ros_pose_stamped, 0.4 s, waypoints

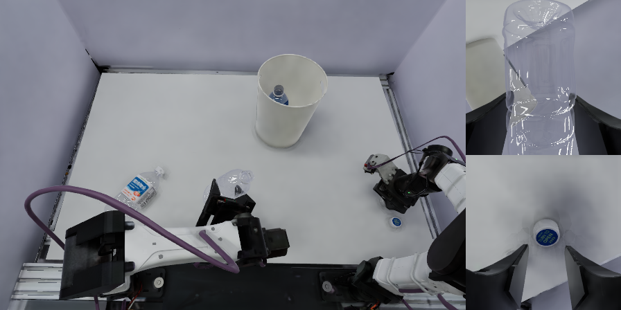R 235 -444 36, 19 11 -98, 77 -64 8, 43. L 212 49 159, 77 28 -57, 3 88 47, 61. Camera -27 29 799, 47 0 -88, 2 -100 1
right_pose: {position: {x: 0.2354, y: -0.4437, z: 0.0359}, orientation: {x: -0.898, y: -0.427, z: -0.111, w: 0.006}}
right_gripper: {position: 0.0426}
left_pose: {position: {x: 0.2124, y: 0.0487, z: 0.1587}, orientation: {x: 0.117, y: 0.879, z: 0.214, w: 0.409}}
left_gripper: {position: 0.0614}

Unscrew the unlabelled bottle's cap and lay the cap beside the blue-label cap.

right_pose: {position: {x: 0.2245, y: -0.4381, z: 0.0298}, orientation: {x: -0.897, y: -0.430, z: -0.099, w: 0.018}}
right_gripper: {position: 0.0443}
left_pose: {position: {x: 0.2123, y: 0.0486, z: 0.1585}, orientation: {x: 0.117, y: 0.880, z: 0.214, w: 0.409}}
left_gripper: {position: 0.0212}
